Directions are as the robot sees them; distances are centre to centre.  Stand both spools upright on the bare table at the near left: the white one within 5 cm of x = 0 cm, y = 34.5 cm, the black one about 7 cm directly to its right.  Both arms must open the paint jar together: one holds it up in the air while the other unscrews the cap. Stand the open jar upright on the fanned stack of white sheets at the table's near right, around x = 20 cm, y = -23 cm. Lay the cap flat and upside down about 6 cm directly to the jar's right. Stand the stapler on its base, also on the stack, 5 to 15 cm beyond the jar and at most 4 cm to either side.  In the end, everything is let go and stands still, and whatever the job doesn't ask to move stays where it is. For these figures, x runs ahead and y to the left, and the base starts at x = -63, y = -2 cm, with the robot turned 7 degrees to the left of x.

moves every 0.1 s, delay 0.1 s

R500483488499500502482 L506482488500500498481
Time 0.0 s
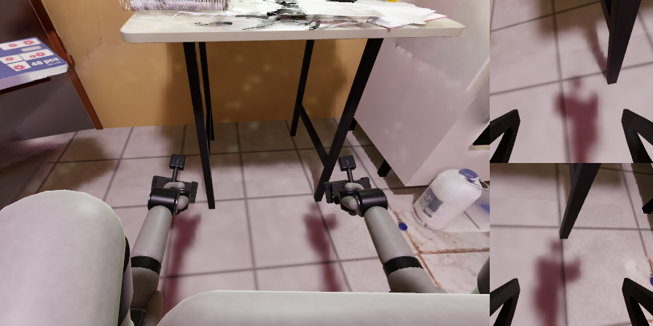C544 R584658385513566574598480501089e573604267 L445658386488566574598520497089e454605267

R497463478499500505481 L513461478500500495481
R498454474500501506490 L514451473501500493490
R498458472499501506500 L512455471500499494500
R496461471499500506500 L513457470500500494500
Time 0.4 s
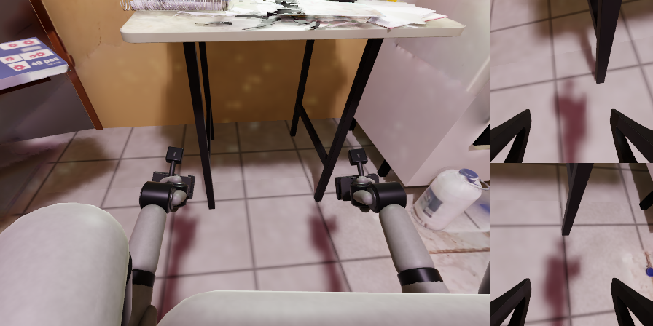C544 R584642375510568572599486499069e576606259 L449641376493566574599513498069e454607259

R496460471499500506500 L515457471500500494500
R495459472499500506500 L515455472500500494500e510506487
R494458473499500507500 L517454473500500493500
R494456477500500506500 L521453479501502493500
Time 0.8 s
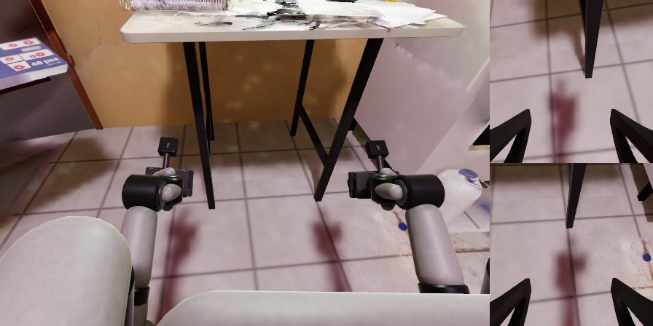C544 R584625362507571570600493498069e576607254 L454623364497568574600506499069e454608253

R494454481500500506500 L524452485502503495500
R493451490501499505500 L523452497500506498500
R495464498502499502500 L513464500501504500500
R498479502 L508476499503501501500
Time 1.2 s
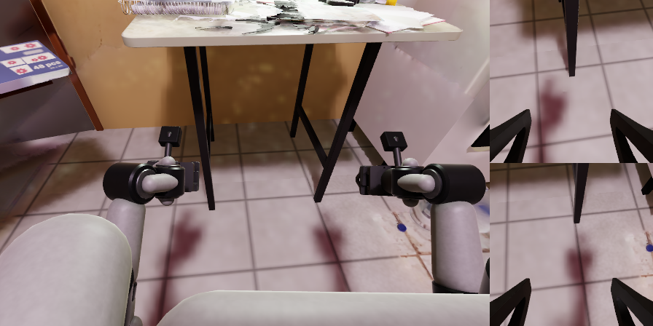C544 R582616357503571570600499498069e575608252 L462614361503567574600500495069e451608253

R499469499501500500500 L516473499500504500500
R499476496 L515475496500503500500
R499458502 L519460505502505499500
R498467503 L515471498502503500500
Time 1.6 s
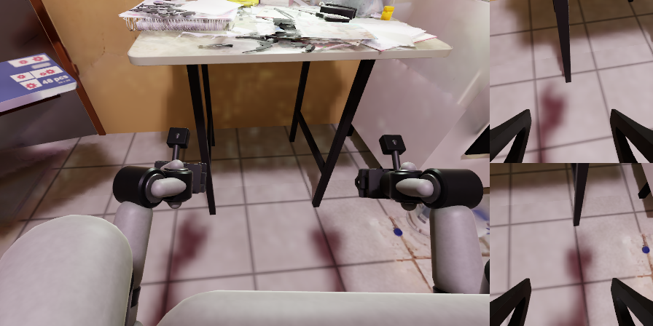C544 R582618356503572569600498498069e576608251 L466616360506567574600500492069e451608253

R499459502 L520463502501505499500
R498467502e505468499 L514470498501503500500
R498459502 L521462502501505499500
R500469502 L515469499502502500500
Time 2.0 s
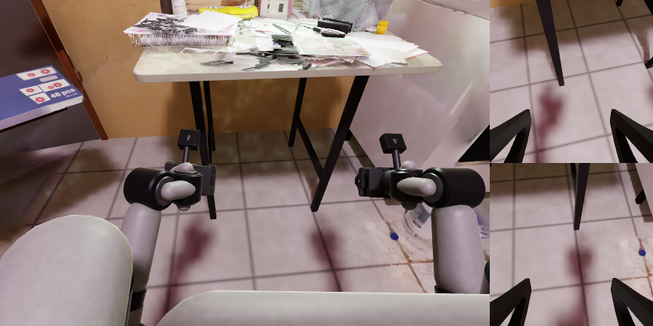C544 R582618356502572569600499498069e576608251 L472617360509566574599500488069e451608253

R501460502 L520462502501505499500
R499469502 L514468499502503499500
R499460501 L522461502502505499500
R499467502 L516471498501503500500
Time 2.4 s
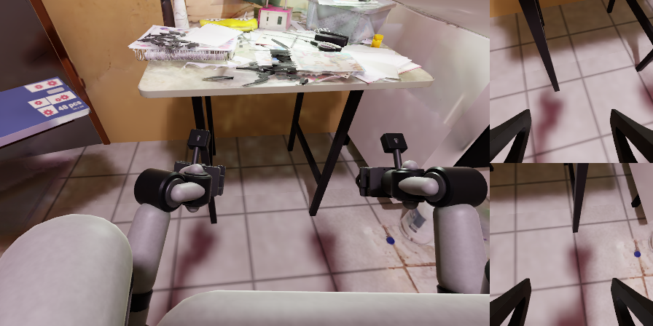C544 R583617356503572569600498498069e577608252 L478617360512565575599500483069e452608253

R498459502 L520462501501504500500
R498468503 L514468500502503499500
R498457503 L522460502502505498500
R498467502 L513470500501503500500
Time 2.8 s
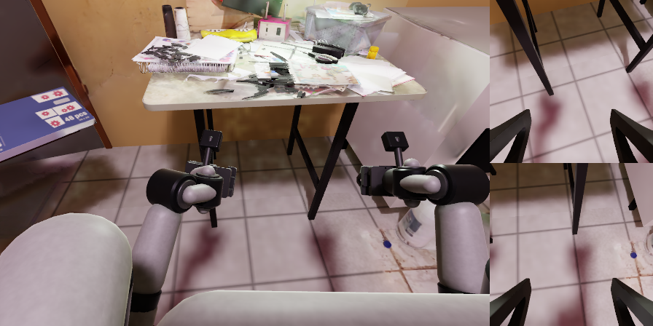C544 R583616356503573569600498498069e577607253 L484616360515564575598500480069e453608254

R498458503 L521462501501505499500
R498469503 L514470500502503499500
R499457504 L521460502502504499500
R497469502 L514470500
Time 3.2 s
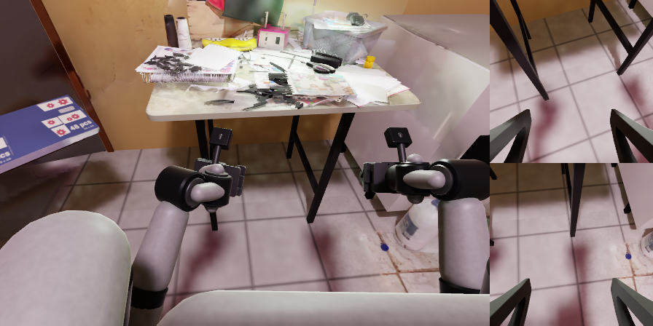C544 R582613356502572569600499498069e578607255 L491614359519564574597501475069e455608256

R499459502 L522461500502505499500
R501449501 L526452503502506499500
R500459503 L521460501502504498500
R499455504 L518457501503503499500
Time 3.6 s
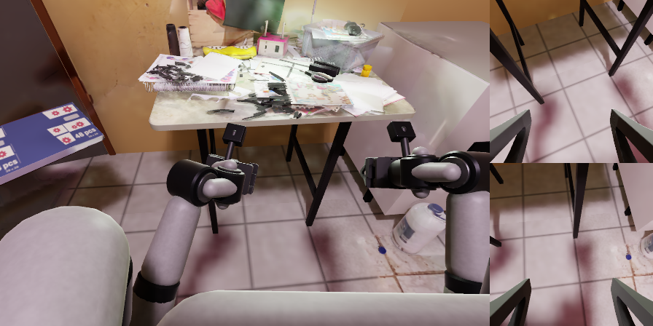C544 R583607357502572570600499498069e579605257 L498609360523562575595500470069e458608259

R499450501 L526453499502505500500
R502442503505497500500 L534443500502507498500
R501459502502499500500 L519457504502504498500
R497477500498501500500 L507479502
